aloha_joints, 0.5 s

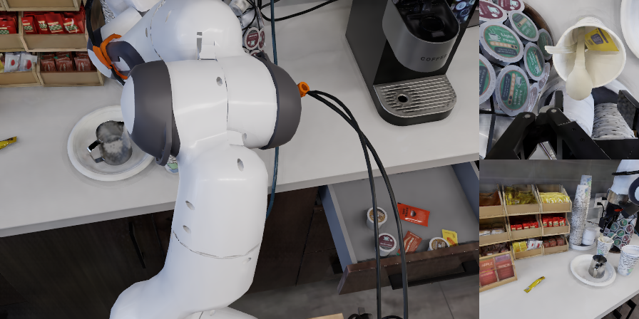R joints -28 27 36 -105 -37 138 17, 694 30 177, 25 -13 -96, -16 97 -17, 59. Camera -212 -27 1107, 55 -8 -83, -14 -99 0
[-0.492, 0.476, 0.627, -1.838, -0.640, 2.408, 0.294, 0.67]

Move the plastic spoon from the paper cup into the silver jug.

[-0.492, 0.515, 0.626, -1.800, -0.627, 2.415, 0.290, 0.66]
